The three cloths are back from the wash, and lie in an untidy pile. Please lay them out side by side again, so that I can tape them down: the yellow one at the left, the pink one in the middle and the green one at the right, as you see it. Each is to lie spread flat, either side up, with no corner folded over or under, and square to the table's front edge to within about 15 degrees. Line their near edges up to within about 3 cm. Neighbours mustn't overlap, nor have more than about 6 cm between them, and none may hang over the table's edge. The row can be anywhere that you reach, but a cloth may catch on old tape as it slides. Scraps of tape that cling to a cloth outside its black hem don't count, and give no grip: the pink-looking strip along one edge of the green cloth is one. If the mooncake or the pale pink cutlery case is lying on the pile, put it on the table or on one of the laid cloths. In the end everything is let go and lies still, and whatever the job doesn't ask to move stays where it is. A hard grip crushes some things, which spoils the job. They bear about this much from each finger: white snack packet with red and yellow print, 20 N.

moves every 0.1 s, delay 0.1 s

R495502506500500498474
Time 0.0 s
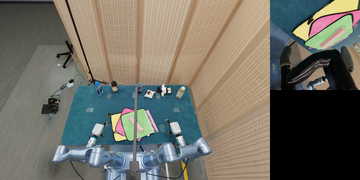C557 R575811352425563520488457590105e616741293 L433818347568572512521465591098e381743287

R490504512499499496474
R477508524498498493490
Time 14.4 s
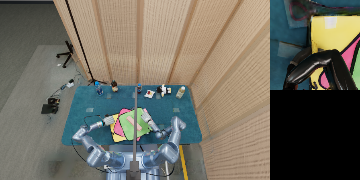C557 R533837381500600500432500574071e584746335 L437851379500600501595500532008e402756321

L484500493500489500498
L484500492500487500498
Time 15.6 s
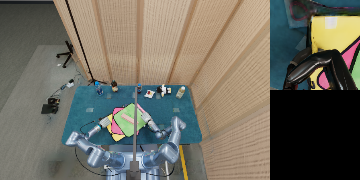C557 R533837381500600500432500574071e584746335 L426851374500600500581500558008e393753313

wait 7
R500505496500500500507
R500510491500501500507
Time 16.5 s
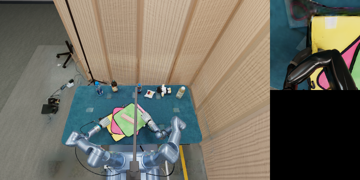C557 R533837381500600500432500574072e584747335 L426851374500600500581500558008e393752312

R499518484500503500506
R498523481500504500505
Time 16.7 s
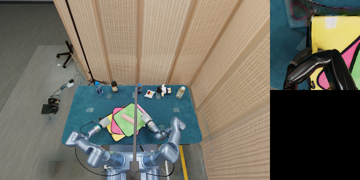C557 R533840378500600501434500575074e583751334 L426851374500600500581500558008e393752312

R498522483499503500505
R499518489499502500500
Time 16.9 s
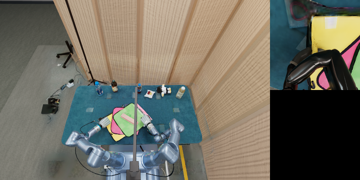C557 R533845374500600500435500576074e582756332 L426851374500600500581500558008e393752312

R500511496
R500508497
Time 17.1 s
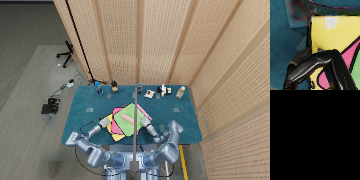C557 R532847373500600499436501577074e582758331 L426851374500600500581500558008e393752312

R501504499
R501502499
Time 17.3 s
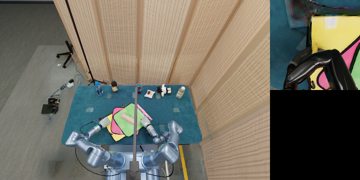C557 R532848373500600500436500577074e581759331 L426851374500600500581500558008e393752312

hold
hold
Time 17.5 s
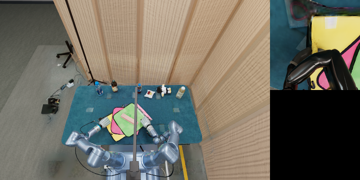C557 R532848373500600500436500577074e581759331 L426851374500600500581500558008e393752312

R501503500
R501506500501501500500
R500506499
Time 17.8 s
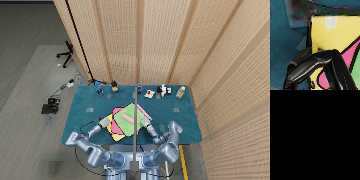C557 R533849374500600500437500577074e581760330 L426851374500600500581500558008e393752312

R499506498
R500506500
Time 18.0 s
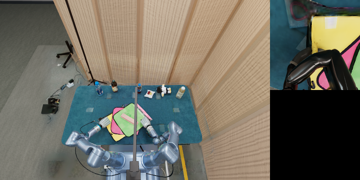C557 R532850373500600500437500577074e581761330 L426851374500600500581500558008e393752312

R501505500
R500505499
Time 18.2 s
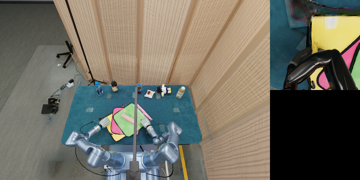C557 R533851374500600501437499578074e580761330 L426851374500600500581500558008e393752312

R500507499
R500507498
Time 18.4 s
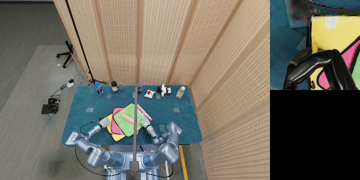C557 R532852374500600501437499578074e580762329 L426851374500600500581500558008e393752312

R500500500
R500500500500500500500
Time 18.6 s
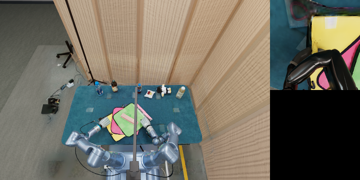C557 R532852374500600502437499578075e580762329 L426851374500600500581500558008e393752312

hold
hold
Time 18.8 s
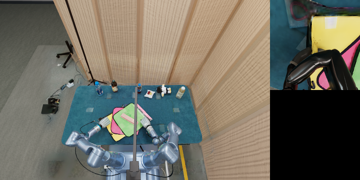C557 R532852374500600502437499577075e580762329 L426851374500600500581500558008e393752312

hold
R500502499500500500460
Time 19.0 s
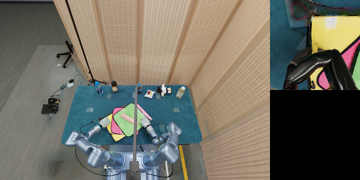C557 R532852374500600502437499577075e580763329 L426851374500600500581500558008e393752312

R500503499500500500460
R501504499499500500460
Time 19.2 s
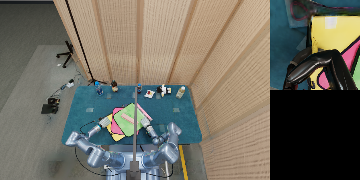C557 R532852374500600502437498577051e580763329 L426851374500600500581500558008e393752312

R501504500500500500465
R501505500500500500474
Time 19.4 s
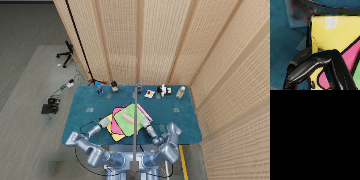C557 R532853374500600501437499577019e580763329 L426851374500600500581500558008e393752312

R500505500
R500504500
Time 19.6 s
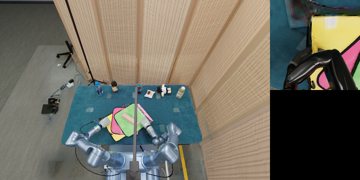C557 R532854374500600502437498578008e579764329 L426851374500600500581500558008e393752312

R500504500
R500504499
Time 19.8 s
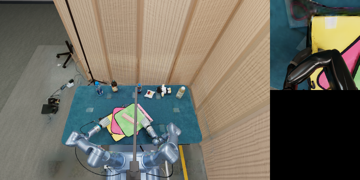C557 R532854374499600502437498577008e579764328 L426851374500600500581500558008e393752312

R500504499
R500501498
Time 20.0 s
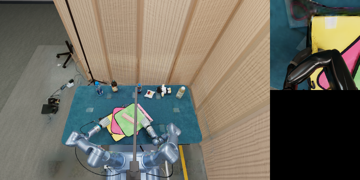C557 R532854375499600503437498577008e579764328 L426851374500600500581500558008e393752312

R500498498
R500495498
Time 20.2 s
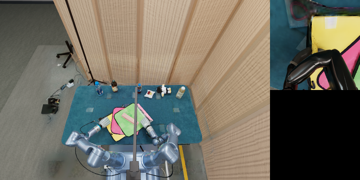C557 R532854374499600502437498577008e579764328 L426851374500600500581500558008e393752312

R500492499
R500494501
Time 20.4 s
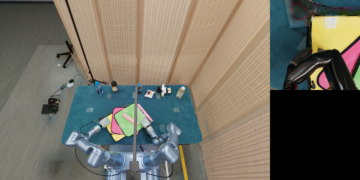C557 R532853373500600501437499578008e580763329 L426851374500600500581500558008e393752312

R500496502
R500498502
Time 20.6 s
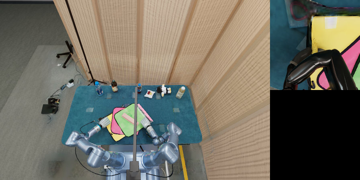C557 R533852373500600501437499578008e580763329 L426851374500600500581500558008e393752312

R500498502
R500498502
R500498502
R499498502
R499499501
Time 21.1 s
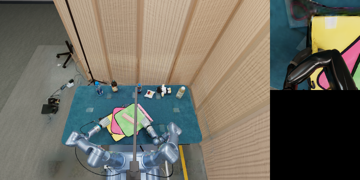C557 R533852374500600501437499578008e580763329 L426851374500600500581500558008e393752312

hold
hold
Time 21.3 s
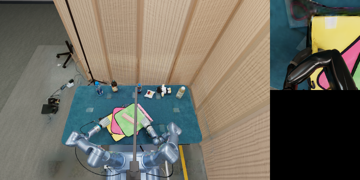C557 R532852374500600501437499578008e580762329 L426851374500600500581500558008e393752312

hold
R505500498499501499496
R511500496
R523500492499503500496
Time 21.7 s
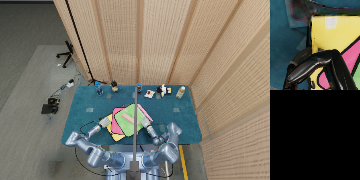C557 R533852374500600501437499578008e581762329 L426851374500600500581500558008e393752312

R533501488499505500496
R543501483499508499496
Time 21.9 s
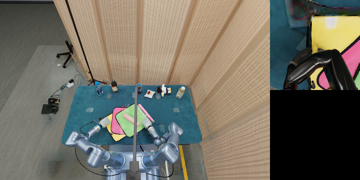C557 R540852371500600500439500580008e584761327 L426851374500600500581500558008e393752312

R548500479500509499496
R550501476500511500496
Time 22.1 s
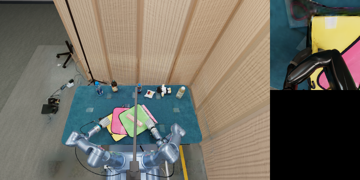C557 R549852368500600500444500583008e589761324 L426851374500600500581500558008e393752312

R549501474499512500496
R548500473499513500496
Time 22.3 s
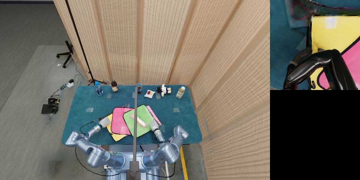C557 R558852363500600500451500587008e593761320 L426851374500600500581500558008e393752312

R548500473500514499496
R548500473500515499496
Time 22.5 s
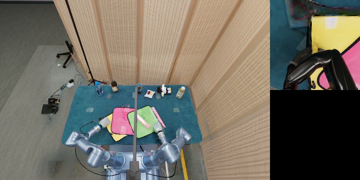C557 R568851358500600500460500591008e597762315 L426851374500600500581500558008e393752312

R546500472500515500496
R547500473500514500496
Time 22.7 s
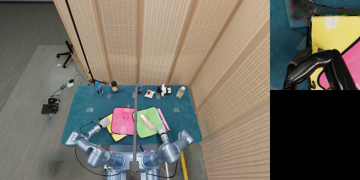C557 R576851353500600500469499595008e600762311 L426851374500600500581500558008e393752312

R549500474499514499496
R551499478500513499496
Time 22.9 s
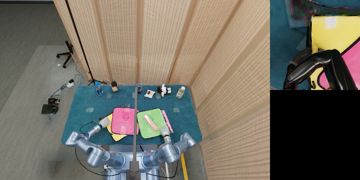C557 R585851348499600500478500598008e603761306 L426851374500600500581500558008e393752312

R548499479500511499496
R541499483500507498496
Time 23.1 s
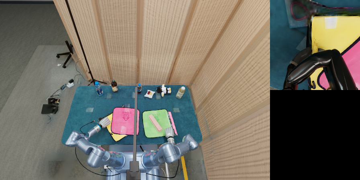C557 R592851345499600500485500599008e605760304 L426851374500600500581500558008e393752312

R535499487500505499496
R525500492499503499496
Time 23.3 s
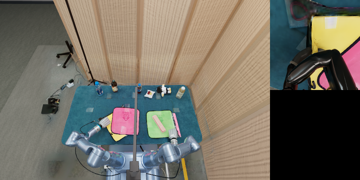C557 R601851342499600501490499599008e607758301 L426851374500600500581500558008e393752312

R518500493499502498496
R508500496
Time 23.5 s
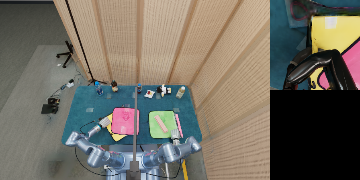C557 R604851341500600500491500600008e608757300 L426851374500600500581500558008e393752312

R505501497
R503500499
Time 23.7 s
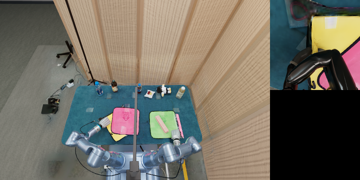C557 R605851341500600500491500600008e608757300 L426851374500600500581500558008e393752312

R502500499
R502501499
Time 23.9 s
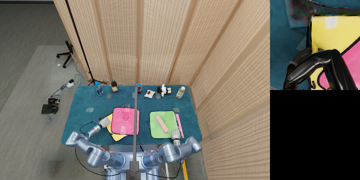C557 R606851341501600500491500600008e608757300 L426851374500600500581500558008e393752312

R501501499
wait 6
R500499500500500500540
R500498500500500500540
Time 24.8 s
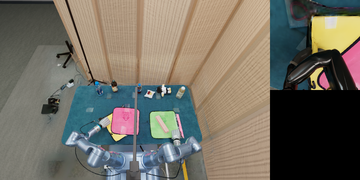C557 R606851341501600500491500600013e608757300 L426851374500600500581500558008e393752312

R500490500500500501540
R500482500500500500540
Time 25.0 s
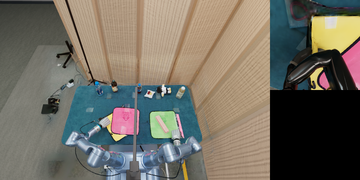C557 R606850340500600499492501600041e609756300 L426851374500600500581500558008e393752312

R490468504501494500539
R478458507501488501523
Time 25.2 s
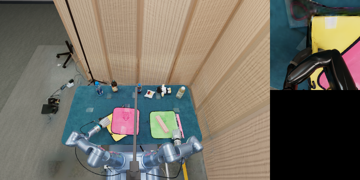C557 R604845340501600499489501599071e610751301 L426851374500600500581500558008e393752312

R462466511501481500509
R450479512500477500500
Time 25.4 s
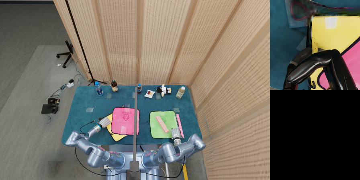C557 R598837342502600500477500597076e611747304 L426851374500600500581500558008e393752312

R440491513500475502500
R440496513500475501500
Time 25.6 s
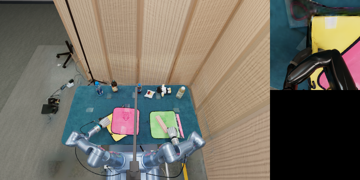C557 R587835344501600500460500592076e610745308 L426851374500600500581500558008e393752312

R439499512500475501500
R437500512500474502500
